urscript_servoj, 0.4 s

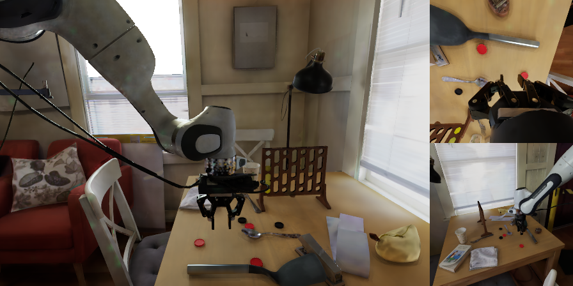R joints -16 31 5 -111 -4 142 -54, 610 -120 80, 0 0 -100, -72 69 0, 45. Camera 187 -515 458, 70 68 -22, 69 -72 -3
servoj([-0.2785, 0.5428, 0.0850, -1.9358, -0.0728, 2.4779, -0.9426])
rq_move(125)

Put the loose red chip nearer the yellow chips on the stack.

servoj([-0.1895, 0.4983, 0.0858, -2.0920, -0.0819, 2.5874, -0.8141])
rq_move(127)
